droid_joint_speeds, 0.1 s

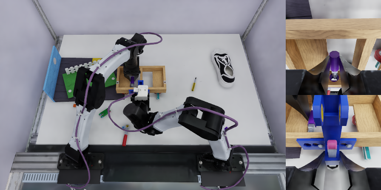R joints 68 116 56 30 64 27, 299 43 73, 98 1 -21, 1 -100 0, 24. L joints -29 130 116 -64 -6 -29, 400 88 79, 22 0 -97, 1 -100 0, 18. Camera -181 12 955, 48 2 -88, 1 -100 -2

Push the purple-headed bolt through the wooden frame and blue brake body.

[0.00, 0.00, 0.00, 0.00, 0.00, 0.00, 0.86, -0.01, -0.04, -0.04, 0.01, 0.00, -0.01, 0.97]
